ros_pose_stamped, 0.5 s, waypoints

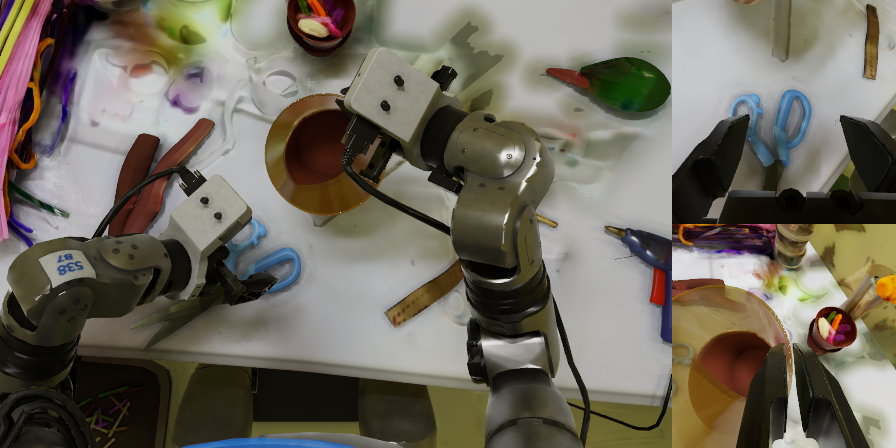R 329 -46 180, 48 66 -58, 86 -47 18, 6. L 198 51 76, 15 -60 -79, -71 -62 33, 69. Camera 147 -2 704, 13 -6 -99, -1 -100 6
right_pose: {position: {x: 0.3294, y: -0.0458, z: 0.1800}, orientation: {x: -0.743, y: -0.488, z: -0.429, w: 0.161}}
right_gripper: {position: 0.0060}
left_pose: {position: {x: 0.1978, y: 0.0507, z: 0.0759}, orientation: {x: 0.878, y: -0.348, z: 0.193, w: 0.264}}
left_gripper: {position: 0.0689}

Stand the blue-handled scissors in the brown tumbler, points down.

right_pose: {position: {x: 0.3507, y: -0.0377, z: 0.1408}, orientation: {x: -0.847, y: -0.378, z: -0.297, w: 0.227}}
right_gripper: {position: 0.0000}
left_pose: {position: {x: 0.1768, y: 0.0660, z: 0.0563}, orientation: {x: 0.858, y: -0.456, z: 0.211, w: 0.103}}
left_gripper: {position: 0.0789}
